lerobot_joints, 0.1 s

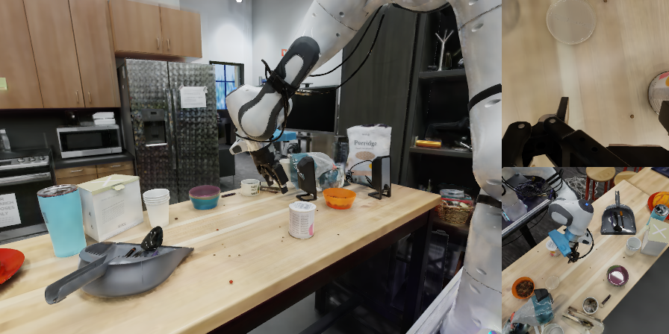R joints 1 16 2 -119 -27 124 -56, 550 -49 109, -10 -39 -91, -97 24 1, 88. Camera -27 520 385, 76 -60 -24, -63 -78 -2
{"j1.pos": 1.0, "j2.pos": 15.5, "j3.pos": 2.2, "j4.pos": -118.9, "j5.pos": -27.4, "j6.pos": 124.4, "j7.pos": -55.6, "grip.pos": 100}

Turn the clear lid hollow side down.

{"j1.pos": 5.1, "j2.pos": 25.1, "j3.pos": 0.4, "j4.pos": -107.7, "j5.pos": -36.8, "j6.pos": 115.5, "j7.pos": -49.4, "grip.pos": 100}
